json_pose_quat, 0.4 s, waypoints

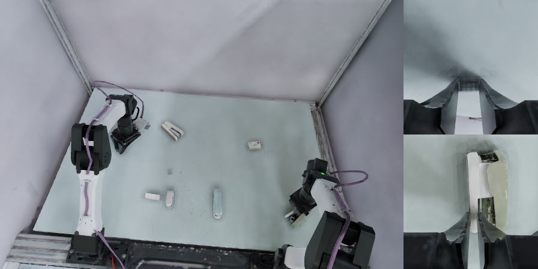R 200 -378 37, 5 -22 -97, -82 -56 8, 9. L 410 338 12, -16 12 -98, -60 -80 0, 23. Camera -84 -28 938, 54 2 -84, 7 -100 2
{"right": {"position": [0.200, -0.378, 0.037], "rotation": [0.084, 0.880, -0.461, 0.075], "gripper": 0.009}, "left": {"position": [0.410, 0.338, 0.012], "rotation": [0.032, -0.944, 0.315, 0.093], "gripper": 0.023}}

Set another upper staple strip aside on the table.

{"right": {"position": [0.198, -0.374, 0.053], "rotation": [0.081, 0.882, -0.459, 0.067], "gripper": 0.000}, "left": {"position": [0.411, 0.336, 0.007], "rotation": [0.025, -0.945, 0.312, 0.090], "gripper": 0.000}}
